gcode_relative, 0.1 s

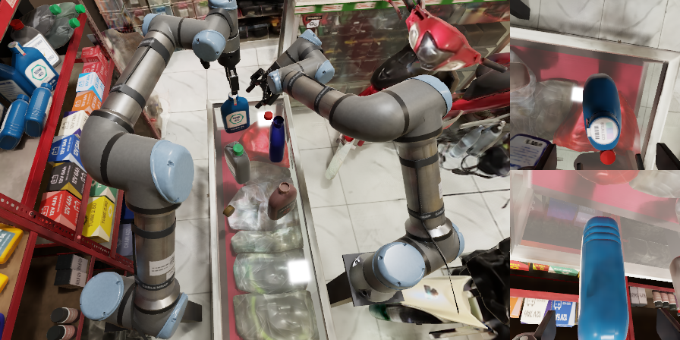R 677 -54 142, -25 73 -64, -95 -32 0, 88. L 656 15 250, 0 0 -100, 99 16 0, 87. Camera -113 -11 1025, 47 -3 -88, -9 -100 -2

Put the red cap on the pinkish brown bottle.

T1 G91 G1 X-0.4 Y-2.8 Z-12.4 A-2.8 B-2.5 C2.3 S87.6
T2 G91 G1 X0.3 Y-0.1 Z0.7 A0.0 B0.0 C0.0 S87.6
